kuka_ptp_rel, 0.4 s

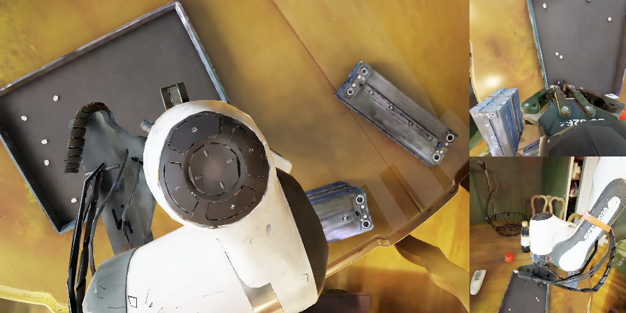R joints 11 35 7 -119 -11 154 98, 544 186 24, 0 0 -100, 95 30 0, 15. Camera 583 223 681, -9 -15 -98, 2 -99 15

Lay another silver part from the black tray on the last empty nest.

PTP_REL {A1 -0.01, A2 -0.05, A3 0.01, A4 -0.01, A5 0.01, A6 -0.12, A7 0.00}
GRIP(15.3)
